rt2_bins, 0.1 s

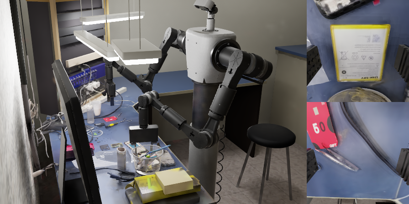R 483 -426 95, 0 2 -100, 1 -100 -2, 80. L 457 193 31, 0 -1 -100, -98 18 0, 73. Camera 942 1680 875, -32 -88 -34, -94 34 0

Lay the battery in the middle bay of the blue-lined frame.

0 128 128 128 128 128 128 0 127 128 123 128 128 128 24
